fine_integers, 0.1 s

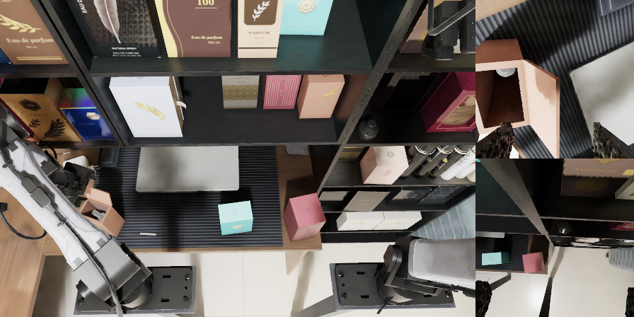R 276 -272 769, 47 0 -88, 0 -100 0, 94. L 303 464 227, 26 -9 -96, 89 -35 28, 57. Camera -88 49 1132, 47 -1 -89, -2 -100 0
27592,-27191,76884,-30445,32,-7669,9400,30256,46417,22660,23949,16402,2452,5742

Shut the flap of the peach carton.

27588,-27193,76895,-30444,42,-7674,9400,29898,45557,18667,23920,16503,2055,5844
